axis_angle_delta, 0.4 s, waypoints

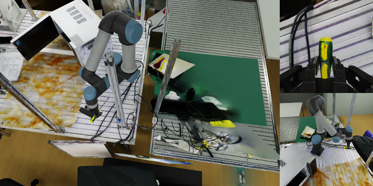R 376 165 99, 15 3 -99, 26 -97 1, 26. Camera 543 753 1472, -33 -31 -89, -68 74 0

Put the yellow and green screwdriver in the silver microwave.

position: 0.3 -13.4 -0.6; rotation: -0.22 0.80 0.56 24.7; gripper: 0.0
